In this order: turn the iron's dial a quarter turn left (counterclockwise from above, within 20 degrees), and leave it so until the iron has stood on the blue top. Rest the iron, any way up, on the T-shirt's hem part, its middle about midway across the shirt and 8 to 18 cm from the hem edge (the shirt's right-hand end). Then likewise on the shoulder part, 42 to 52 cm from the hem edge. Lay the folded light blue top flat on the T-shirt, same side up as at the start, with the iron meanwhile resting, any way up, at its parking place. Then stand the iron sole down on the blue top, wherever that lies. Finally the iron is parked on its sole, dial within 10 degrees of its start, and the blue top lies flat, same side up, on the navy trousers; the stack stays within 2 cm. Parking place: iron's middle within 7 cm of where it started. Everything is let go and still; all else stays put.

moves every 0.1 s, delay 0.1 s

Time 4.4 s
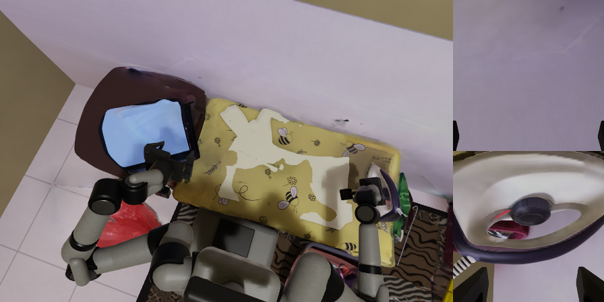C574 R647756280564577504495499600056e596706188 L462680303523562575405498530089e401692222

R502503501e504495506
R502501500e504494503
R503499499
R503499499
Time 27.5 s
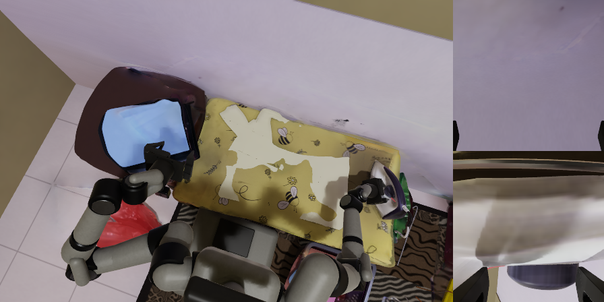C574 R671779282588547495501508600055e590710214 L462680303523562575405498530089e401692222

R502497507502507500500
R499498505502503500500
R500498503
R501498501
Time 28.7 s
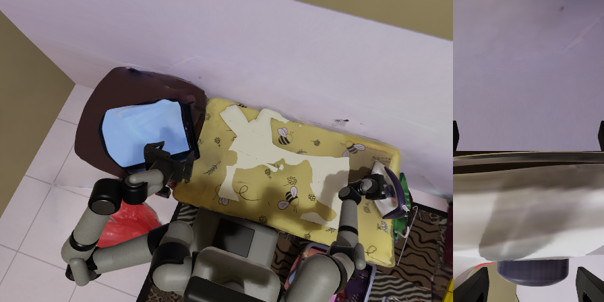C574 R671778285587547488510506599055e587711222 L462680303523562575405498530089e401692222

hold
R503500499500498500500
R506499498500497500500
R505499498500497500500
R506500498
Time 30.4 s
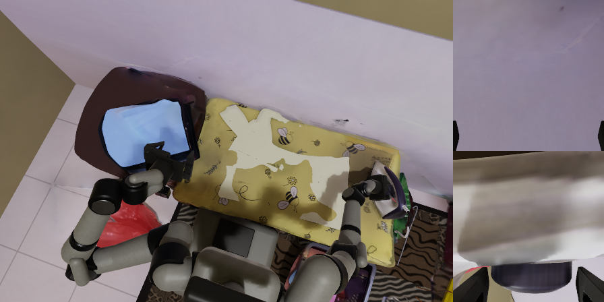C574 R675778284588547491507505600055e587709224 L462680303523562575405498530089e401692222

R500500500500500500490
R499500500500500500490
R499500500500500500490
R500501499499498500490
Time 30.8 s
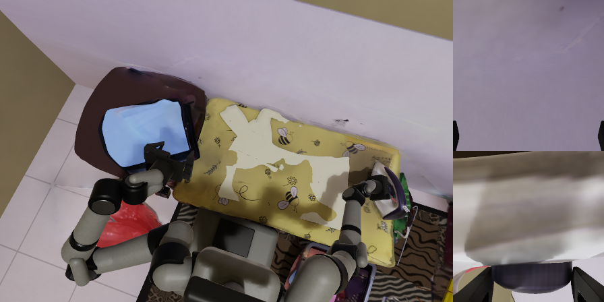C574 R675778284588547491507506600049e587709224 L462680303523562575405498530089e401692222

R500501499500495500490
R501499499500491500490
R501499499500488500490
R501500498500487500490
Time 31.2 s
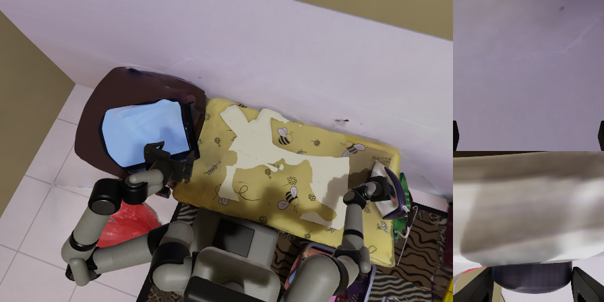C574 R675778284588547498499505600049e590708219 L462680303523562575405498530089e401692222

R501501498500487500490
R501501498499488500490
R500501498499488500490
R500500498500490500490
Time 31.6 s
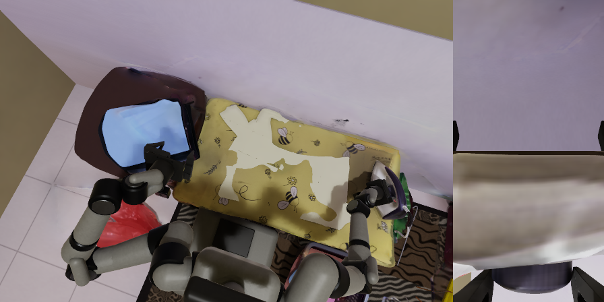C574 R675778284588547512484506599049e593707212 L462680303523562575405498530089e401692222

R501499498500492500490
R500500498500496501490
hold
hold
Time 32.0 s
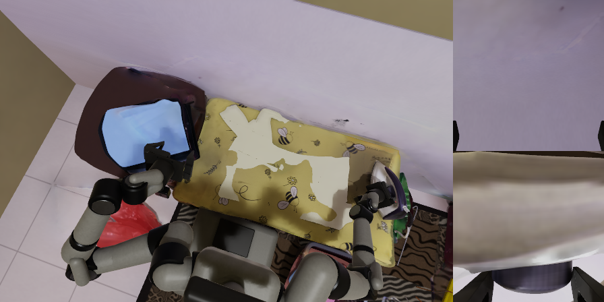C574 R675778283586547521473505596049e595706208 L462680303523562575405498530089e401692222

hold
hold
R500500500500500500514
R500500501500500500509
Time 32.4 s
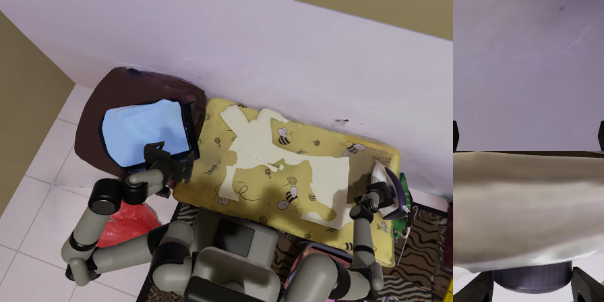C574 R675778283586547521473505596050e595705208 L462680303523562575405498530089e401692222

R500501500500500500506
hold
hold
hold
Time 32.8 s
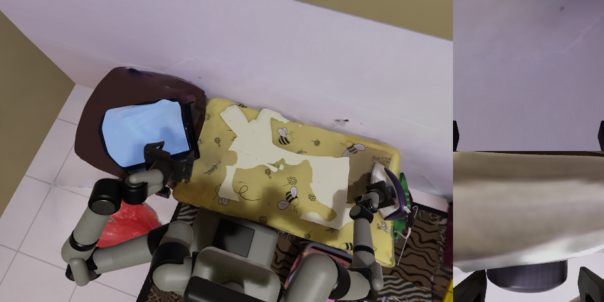C574 R675778283586547522473505596058e595705207 L462680303523562575405498530089e401692222

R496499499500502500500
R493498497500504500500
R491498498500510500500
R492501497499514500500
R493502503500516500500
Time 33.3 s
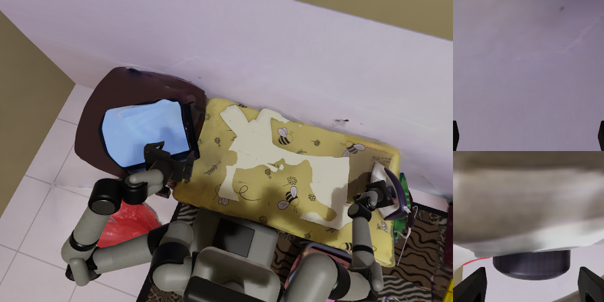C574 R673777282587547513482506598058e594706208 L462680303523562575405498530089e401692222

R496500508501517500500
R501498507502514500500
R504497507502511500500
R504499503501507499500
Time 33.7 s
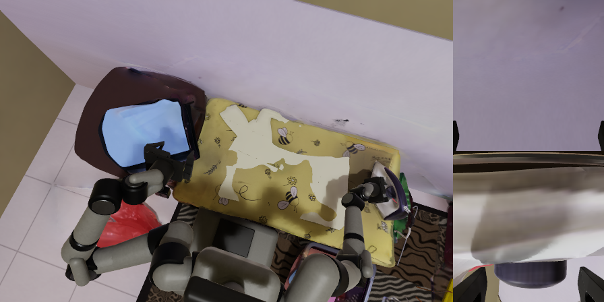C574 R673778283588548496501506600058e590709217 L462680303523562575405498530089e401692222

R503499503501504499500
R503499502
R504498501
R502498501
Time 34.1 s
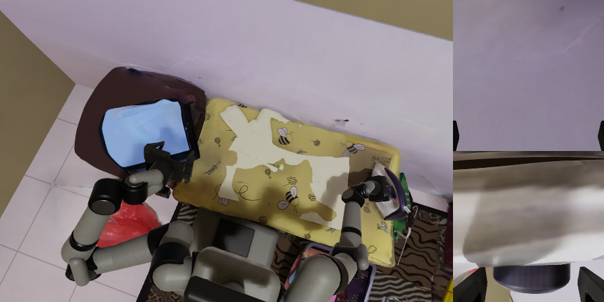C574 R674778283588547491507506600058e588709222 L462680303523562575405498530089e401692222

R500499502
R499499502
R499499502
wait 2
R502500501
R503500500500502500500
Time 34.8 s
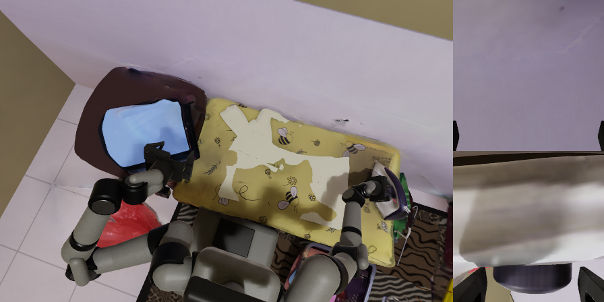C574 R675778283588547491507506600058e588709222 L462680303523562575405498530089e401692222

R502499500500502500481
R500499501500500500481
R500500500500500500490
R501500500500500500490
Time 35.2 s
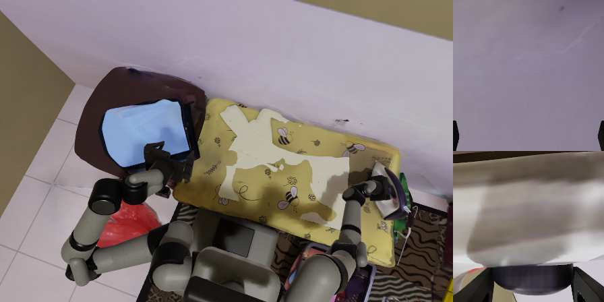C574 R675778283588547490508506599049e587709224 L462680303523562575405498530089e401692222

R500500500500500500490
R500500500500497500490
R500500500500495500490
R501500500500491500490
R502500498500488501490
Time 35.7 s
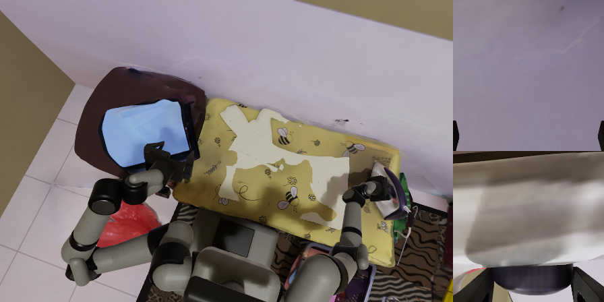C574 R675778283588546494504506600049e589709221 L462680303523562575405498530089e401692222

R502500498499486501490
R502500497499486500490
R502500497499487500490
R501500497499488500490
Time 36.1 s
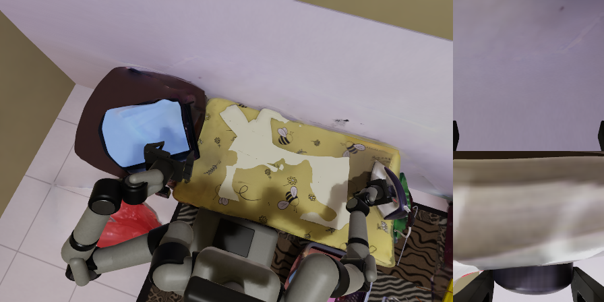C574 R675778284588547510486505599049e593707212 L462680303523562575405498530089e401692222

R501500497499490500490
R501500497499492500490
R501500498499495500514
R502500498499498500509
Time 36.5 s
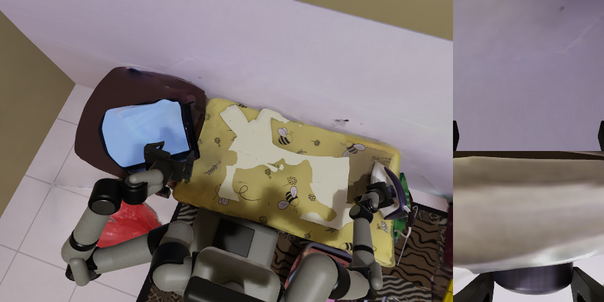C574 R675778283586547521474505596049e595706208 L462680303523562575405498530089e401692222

R501500498499500500506
hold
R501500498
hold
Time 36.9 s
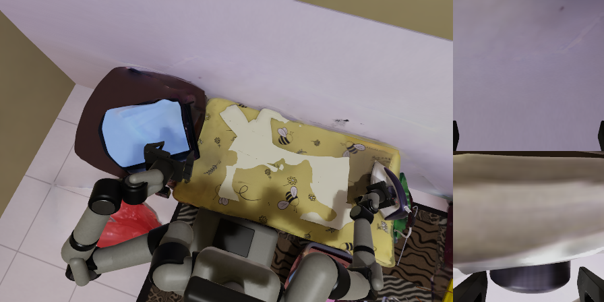C574 R675778283585547522472505596057e595706207 L462680303523562575405498530089e401692222

R496499497500502500500
R491498497500504500500
R490499498500510500500
R490503498500515500500
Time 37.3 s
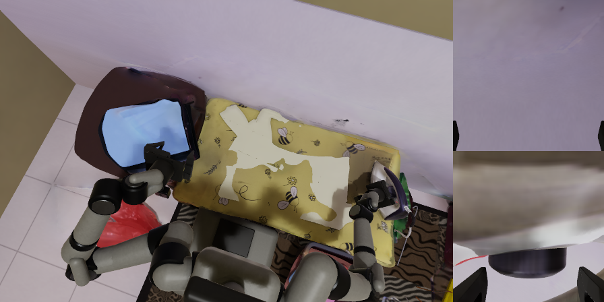C574 R674776284586547520474505596057e596705206 L462680303523562575405498530089e401692222

R492503504501517501500
R495501509502517501500
R502497508502515500500
R505497507502512499500
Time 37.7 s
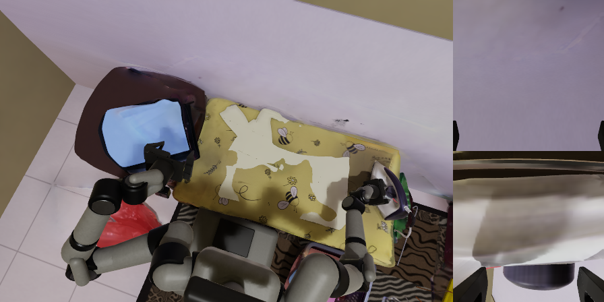C574 R672778282588548498498507600057e591708214 L462680303523562575405498530089e401692222

R503499505501507499500
R501501504501503500500
R503500502
R504499500
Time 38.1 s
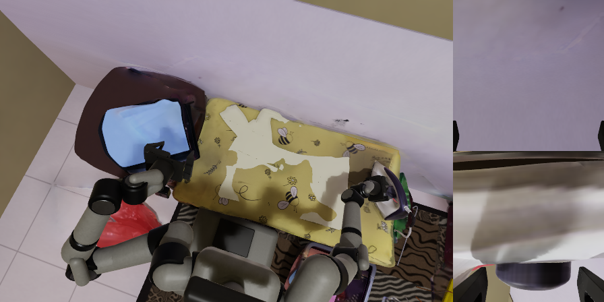C574 R674778283588547490507507599057e588709221 L462680303523562575405498530089e401692222

R501499503
R499500504
R499500503
R499500502
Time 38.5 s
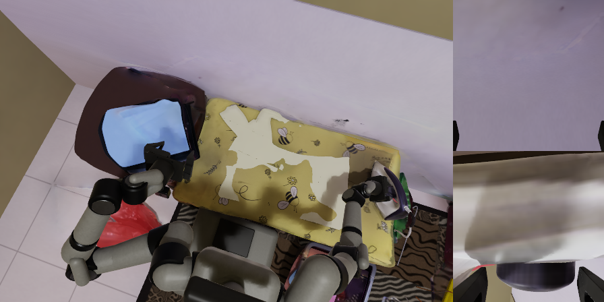C574 R675778283588547490508507599057e588709222 L462680303523562575405498530089e401692222

hold
R499500502
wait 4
R502500500
R505501499500501500500
R504501499500501500482
R501500501500501500482
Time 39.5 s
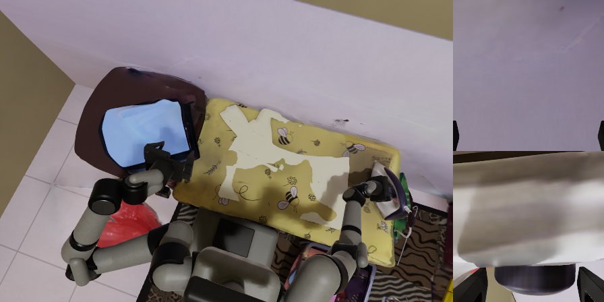C574 R676778283588547490508506599053e588708224 L462680303523562575405498530089e401692222

R499500501500501500490
R499500500500500501490
R499500500500500501489
R500500500500497500490
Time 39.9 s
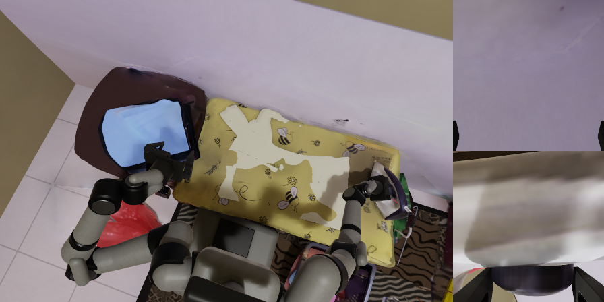C574 R676778283588547490509506599050e587708224 L462680303523562575405498530089e401692222

R500500499500495500490
R501500499500490500490
R501500498499488500490
R501500498499486500490
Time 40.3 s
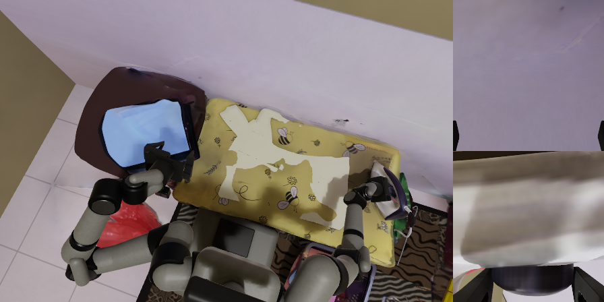C574 R676778283588547498500506600050e590708219 L462680303523562575405498530089e401692222

R501500497500486500490
R502500497500486500490
R501500497499487500490
R501500497499489500490
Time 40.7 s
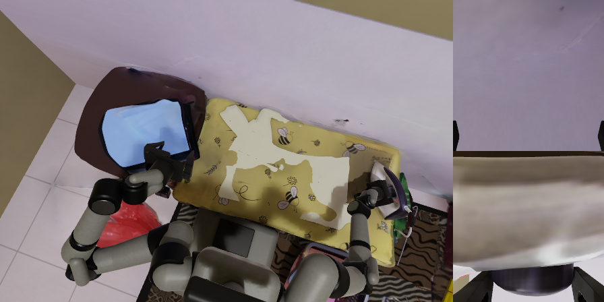C574 R676778284588547513483505598050e593707211 L462680303523562575405498530089e401692222

R501500497500491501490
R501500497500496501514
R501500497499499500507
R500500498499500500505
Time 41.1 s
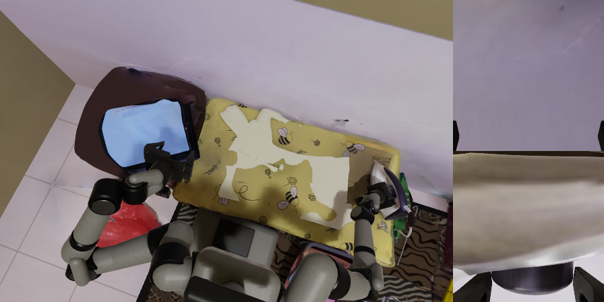C574 R676778283585547524471505596055e595705207 L462680303523562575405498530089e401692222

R500501498
R500501498
R500501498
R500501498
hold
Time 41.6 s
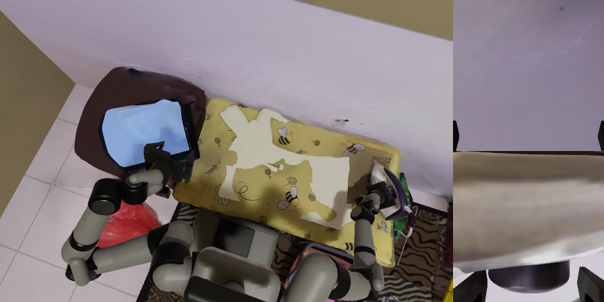C574 R676778283585547524470505595057e595705207 L462680303523562575405498530089e401692222

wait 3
R495498497
R489496496
R481492495502501501500
R476492492503502502500
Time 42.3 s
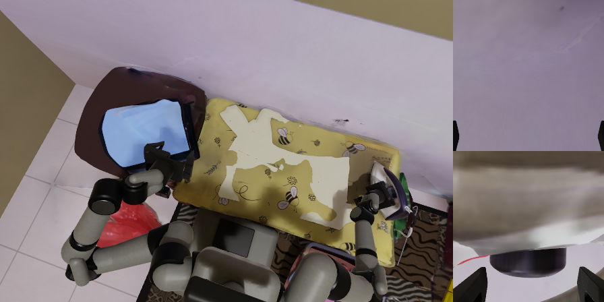C574 R673776283585547523471505596057e597703204 L462680303523562575405498530089e401692222

R478489493506504505500
R483488493508507507500
R490486497511509508500
R495486500513510509500
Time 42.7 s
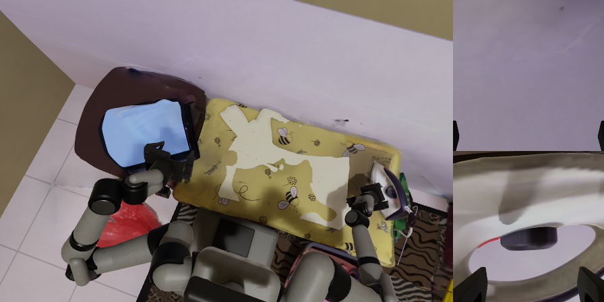C574 R664772280582553521478495597057e600699197 L462680303523562575405498530089e401692222

R498486501513511510500
R497487501513511510500
R497487501514511510500e499502491
R497487501513511510500e499504491
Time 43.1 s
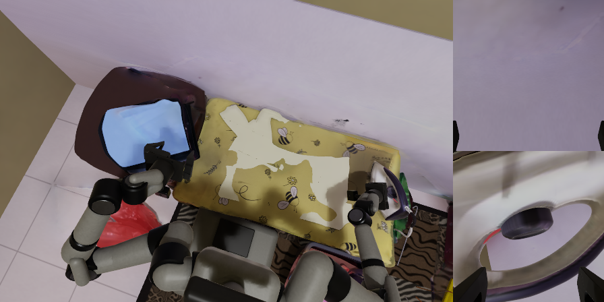C574 R662767281576561519495475597057e601697194 L462680303523562575405498530089e401692222

R496489500513511510500
R494491500513511511500
R496490500513511511505
R497486501513511510505
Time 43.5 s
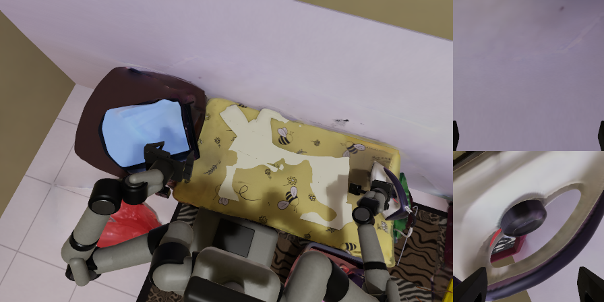C574 R660762281569570520516459590058e601697191 L462680303523562575405498530089e401692222

R497487501513511510500
R496489500513511510500
R497490500513511510500
R496490501513511510500
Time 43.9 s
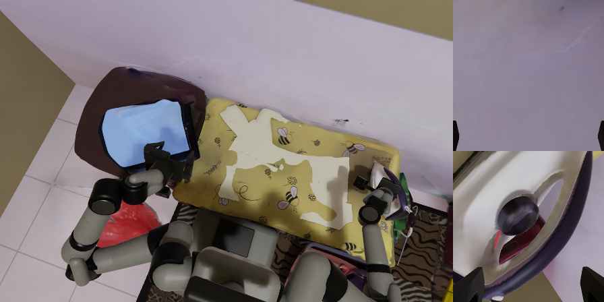C574 R659757281561576523535448578061e601698189 L462680303523562575405498530089e401692222

R500493501513513510500
R503496500513513510500
R508501499513514511500e488521504
R515503498512515510500e488521508
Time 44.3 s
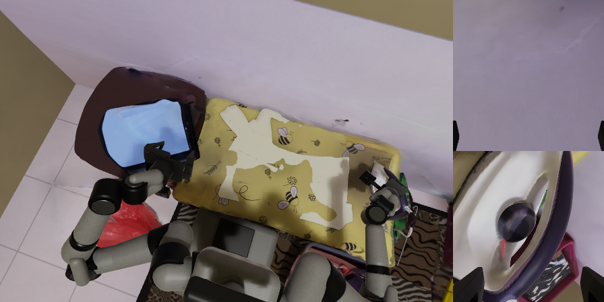C574 R660754282554580527554442561061e598702188 L462680303523562575405498530089e401692222

R516507498512516510500
R517504500512515510500
R514498501508510505500
R512497501508509503500
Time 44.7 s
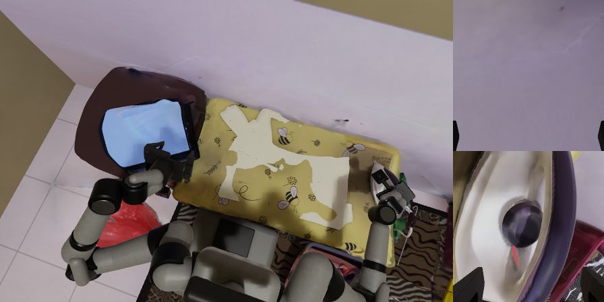C574 R665757280548583528572445542061e595708192 L462680303523562575405498530089e401692222

R512500501508510505500
R514502498508511505500
R509499500505507502500
R507499501505506502500
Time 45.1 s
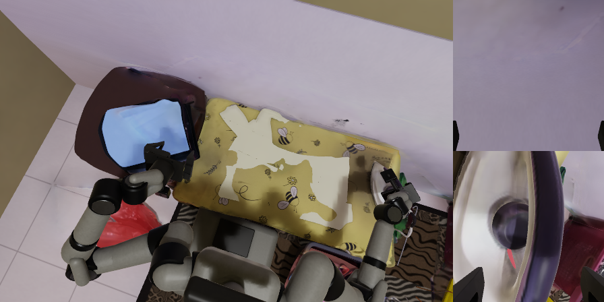C574 R669757281546584530579446530061e593710195 L462680303523562575405498530089e401692222

R508501500505506503500
R509501499506507503500
R508500500505507502500
R507500500504506502500
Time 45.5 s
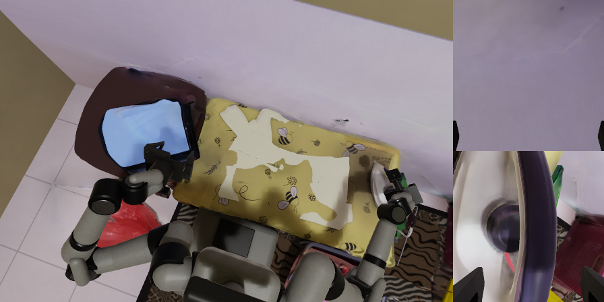C574 R671758280544584532583449522061e593711197 L462680303523562575405498530089e401692222

R507500500504506502500
R506499499503504501500
R503499500502503500500
R502499500
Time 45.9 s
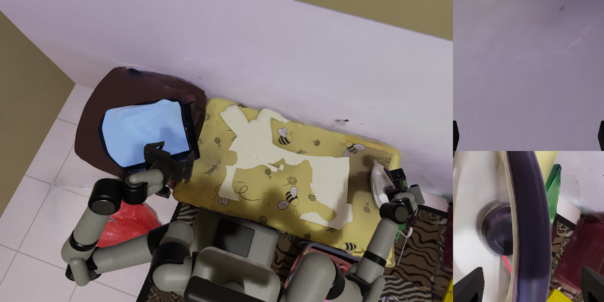C574 R673758281543584532585450516061e592712199 L462680303523562575405498530089e401692222

R502499499
R502500499
R502500499
R502500499
R502499499
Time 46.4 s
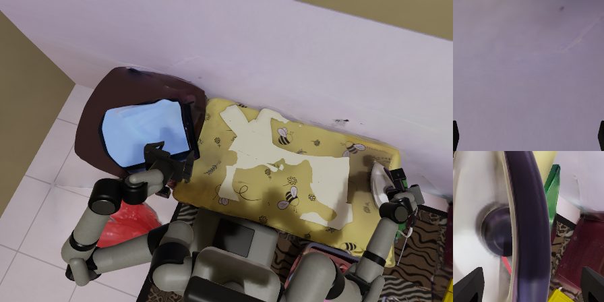C574 R673758281543584533585450515061e592712200 L462680303523562575405498530089e401692222

hold
hold
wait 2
R501502501
R502504502
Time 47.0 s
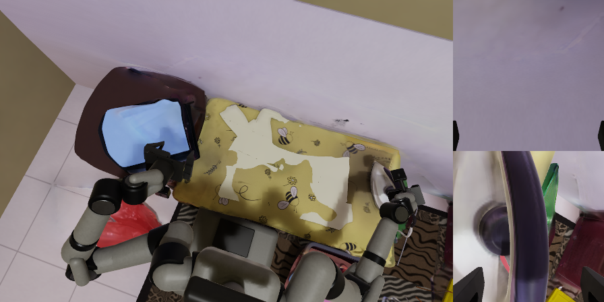C574 R673758280544584532585450514061e592712200 L462680303523562575405498530089e401692222

R503509504
R504513507
R503516510
R503514510
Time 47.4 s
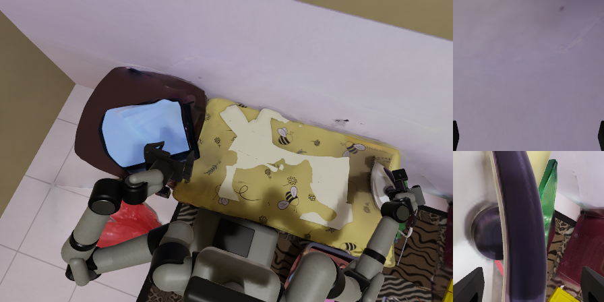C574 R676762281544584532586450512061e592712203 L462680303523562575405498530089e401692222

R503510509
R501506507
R500506507
R501507506
